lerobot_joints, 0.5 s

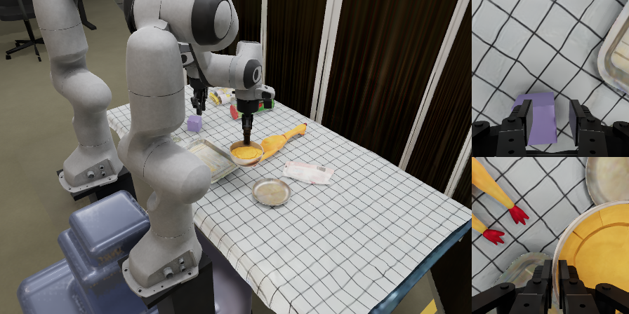R joints 10 4 14 -138 -7 132 27, 413 -77 138, -12 -13 -98, -67 -72 18, 5. L joints 6 -1 -9 -151 1 151 8, 429 225 118, 1 1 -100, -84 -54 -1, 31. Camera -280 -839 862, 51 60 -62, 77 -64 0
{"right_j1.pos": 10.3, "right_j2.pos": 4.2, "right_j3.pos": 14.1, "right_j4.pos": -138.4, "right_j5.pos": -6.9, "right_j6.pos": 132.5, "right_j7.pos": 27.1, "right_grip.pos": 6, "left_j1.pos": 5.8, "left_j2.pos": -1.0, "left_j3.pos": -9.3, "left_j4.pos": -151.2, "left_j5.pos": 0.7, "left_j6.pos": 150.6, "left_j7.pos": 8.2, "left_grip.pos": 37}

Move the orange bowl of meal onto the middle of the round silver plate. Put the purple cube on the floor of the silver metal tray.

{"right_j1.pos": 4.4, "right_j2.pos": 1.9, "right_j3.pos": 8.7, "right_j4.pos": -142.8, "right_j5.pos": -8.4, "right_j6.pos": 136.4, "right_j7.pos": 15.2, "right_grip.pos": 0, "left_j1.pos": 8.9, "left_j2.pos": 0.8, "left_j3.pos": -6.1, "left_j4.pos": -152.2, "left_j5.pos": 0.4, "left_j6.pos": 152.7, "left_j7.pos": 13.1, "left_grip.pos": 90}
